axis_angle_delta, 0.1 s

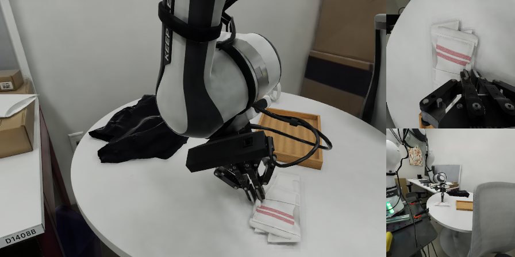R 442 60 20, -26 -33 -91, 56 72 -42, 10. Camera 104 329 403, 82 -31 -48, -35 -94 0

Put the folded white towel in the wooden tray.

position: 0.6 -0.4 5.3; rotation: -0.13 0.36 0.92 0.6; gripper: 0.0
